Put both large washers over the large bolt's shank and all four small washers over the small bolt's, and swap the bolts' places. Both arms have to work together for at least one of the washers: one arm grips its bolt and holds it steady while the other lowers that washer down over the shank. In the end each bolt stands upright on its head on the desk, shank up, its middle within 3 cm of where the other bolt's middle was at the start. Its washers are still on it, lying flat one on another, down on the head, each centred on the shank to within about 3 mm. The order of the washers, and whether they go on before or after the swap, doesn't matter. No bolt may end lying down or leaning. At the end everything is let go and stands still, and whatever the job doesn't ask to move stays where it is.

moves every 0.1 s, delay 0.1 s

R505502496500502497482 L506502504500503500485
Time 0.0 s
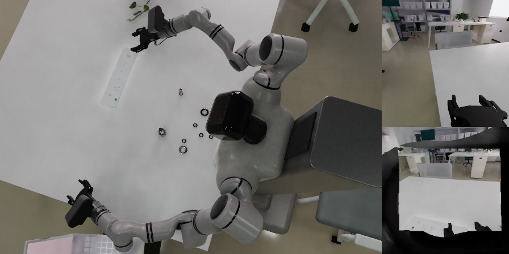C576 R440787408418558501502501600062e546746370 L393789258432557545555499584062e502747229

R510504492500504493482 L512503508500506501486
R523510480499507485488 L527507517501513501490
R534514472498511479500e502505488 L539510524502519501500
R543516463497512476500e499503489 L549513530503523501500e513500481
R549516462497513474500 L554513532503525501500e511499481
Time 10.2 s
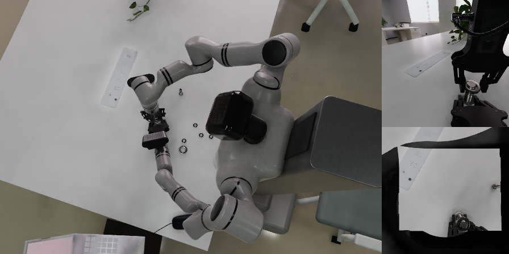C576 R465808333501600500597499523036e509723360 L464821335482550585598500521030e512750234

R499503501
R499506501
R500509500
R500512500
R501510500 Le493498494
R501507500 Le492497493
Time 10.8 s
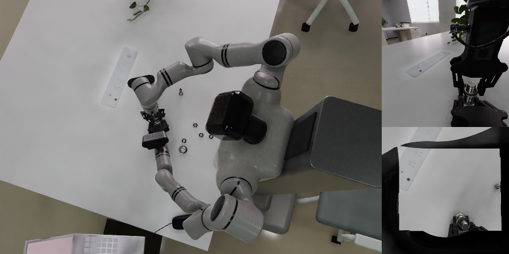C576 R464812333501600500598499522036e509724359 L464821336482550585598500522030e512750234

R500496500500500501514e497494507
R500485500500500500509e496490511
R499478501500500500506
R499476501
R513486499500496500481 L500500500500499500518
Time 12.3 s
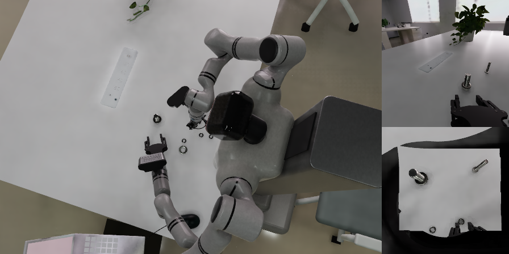C576 R507818328500600500574500568026e528735375 L462808309481552583598501521047e508739205

R502503499 L492488440497500499500
L492490450
L492491458
Re495496502 L497495472
Re494495502 L499498482
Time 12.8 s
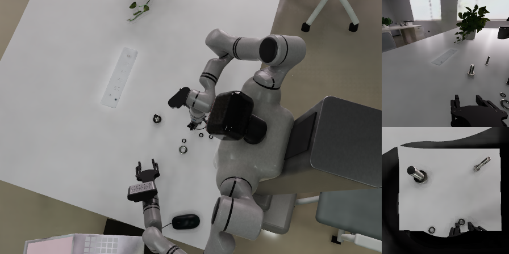C576 R507820328500600500573500568026e529736376 L456801284481554582598501522047e512730193

L502499494
L501501498
L502501501
L502501501
L503500501
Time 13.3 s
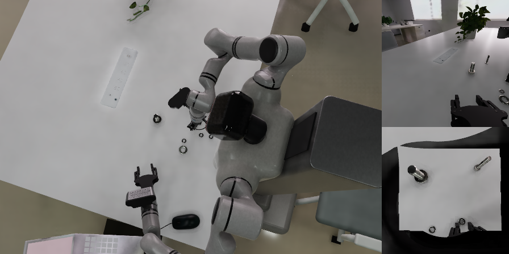C576 R507820328500600500573500568026e528735376 L456801280481555582598501522047e513729192

L503500501
hold
hold
hold
hold
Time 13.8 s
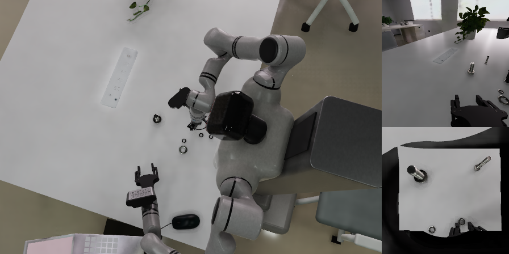C576 R507820328500600500573500568026e527735376 L456801281482554582598500522047e513728192

R499503501
R497507503
R497508503
R499507501
R500505500
R501504499
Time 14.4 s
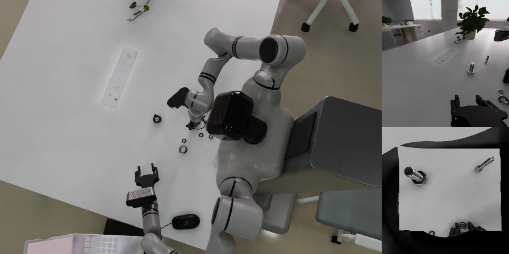C576 R506823329500600500573500568026e528735376 L457801281482554582598500522047e513728191

R501503499500500500483
R501502498500500499483
R501501499500500499490e496497501
R501500499500500500492e496496502
R500492502499498500492
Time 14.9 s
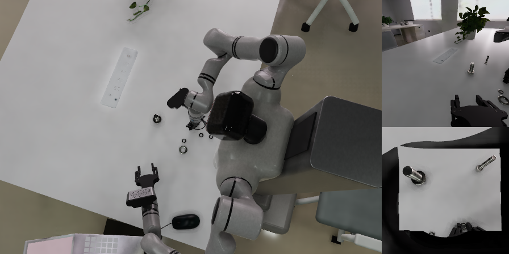C576 R506823329500600501574499568018e527734377 L457801281482554582598500522047e513728191

R498483505499496500492
R490465522500488500490
R484452536501481500490
R476461553502475501490
R475475560501471501490
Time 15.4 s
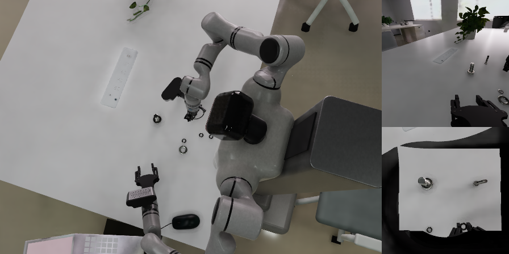C576 R502809338501600499556500583018e524724385 L457801281482554582598500522047e513728191

R476488561501473501490e516471532
R476495557501475501490e516479523
R486503540500483499490
R490506526500490500490
R497507509499495500490
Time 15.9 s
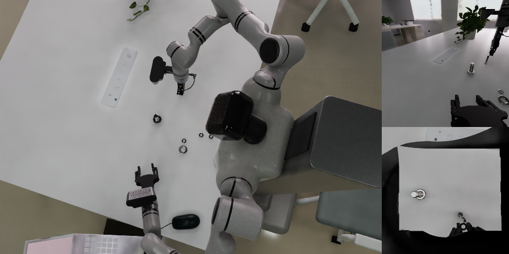C576 R491805363500600501515499599018e528711398 L457801281482554582598500522047e513728191

R501507503
R502504500
R501502499
hold
hold
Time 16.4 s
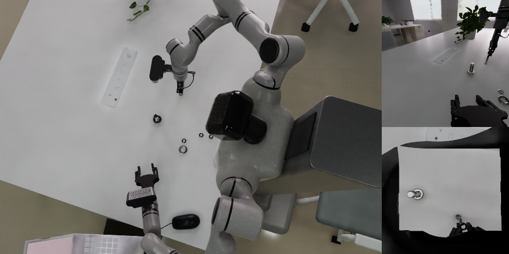C576 R491807365500600500513500599018e529712398 L457801281482554582598500522047e513728191

R498501499
R496501500
R497501499
R498500498
R499500498
hold
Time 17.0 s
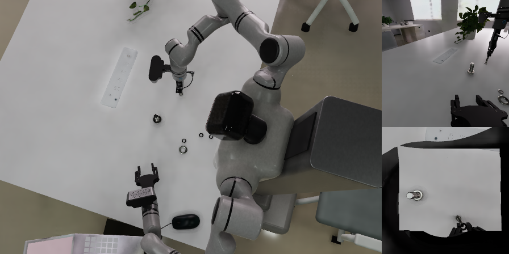C576 R490808365500600500513500599019e529712398 L457801281482554582598500522047e513728191

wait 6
R499500500
R499501500
R500503499
R500504500
R501505501
R501506502
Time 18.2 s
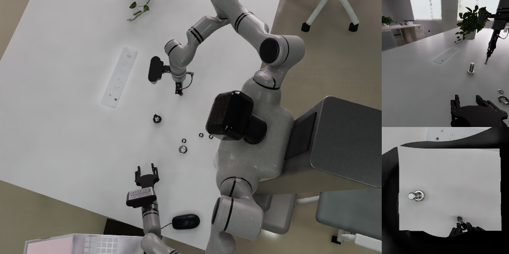C576 R489808364500600500513500599019e529712397 L457801281482554582598500522047e513728191

R500500500
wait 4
R501495501
R500491501
R500493502
R502499503
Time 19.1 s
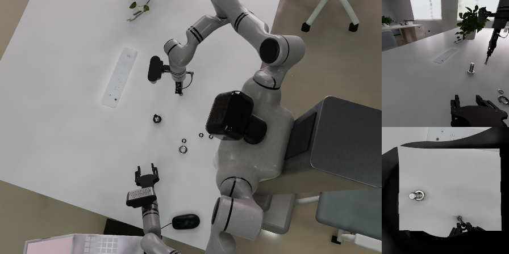C576 R489807364500600500513500599018e528712397 L457801281482554582598500522047e513728191

R502502502
R501504502
R500503501
R500502501
hold
